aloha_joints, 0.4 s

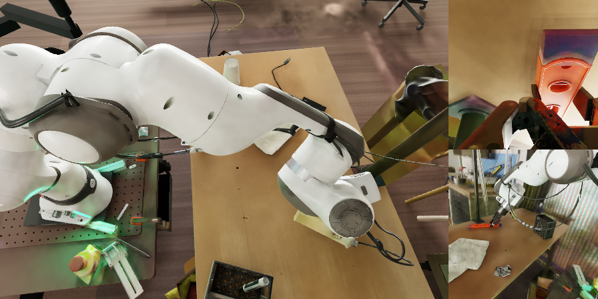R joints 0 41 -12 -90 55 132 -104, 751 -34 31, 31 46 -83, -85 53 -2, 42. Camera 432 -267 724, 3 47 -88, 100 -6 0
[-0.009, 0.723, -0.201, -1.574, 0.968, 2.301, -1.823, 0.48]

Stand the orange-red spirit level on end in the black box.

[0.154, 0.411, -0.403, -1.694, 0.511, 2.126, -1.525, 0.03]
